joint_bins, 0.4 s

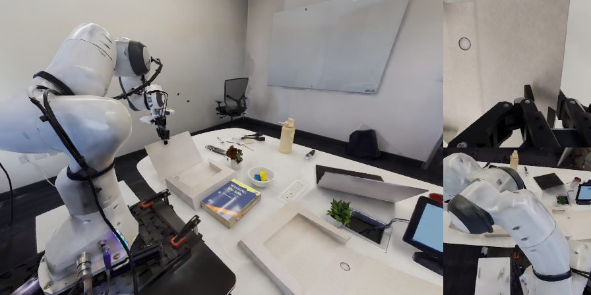R joints 49 54 1 -79 -4 125 53, 454 529 182, -6 -13 -99, 2 99 -13, 26. Camera -16 -464 644, 63 64 -44, 70 -71 -2

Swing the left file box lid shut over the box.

114 102 129 96 135 126 116 37
